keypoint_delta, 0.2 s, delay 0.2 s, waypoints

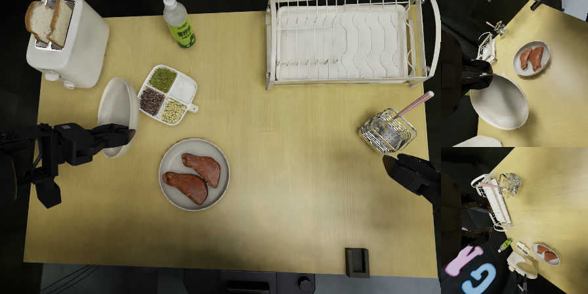R 290 585 44, -44 64 63, -86 -49 -9, 41. L -280 652 119, 52 80 31, -80 32 50, 4. Camera 854, -9 99 12, 100 9 0

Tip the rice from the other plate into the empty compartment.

R499501500504502499497497498 L503523463457519494451529497
